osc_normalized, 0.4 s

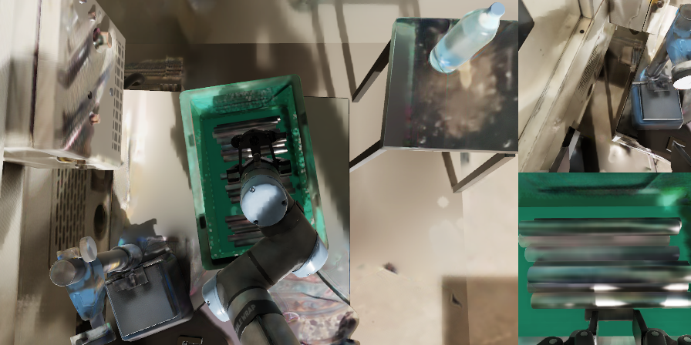R 707 -269 23, 33 -7 -94, -19 -98 0, 34. L 363 225 427, 47 0 -88, 0 -100 0, 88. Camera 572 -242 1020, 11 -2 -99, -34 -94 -2

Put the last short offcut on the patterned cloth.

[0.004, 0.017, 0.086, 0.000, 0.000, 0.000, 0.66, 0.000, 0.000, 0.000, 0.000, 0.000, 0.000, -1.00]
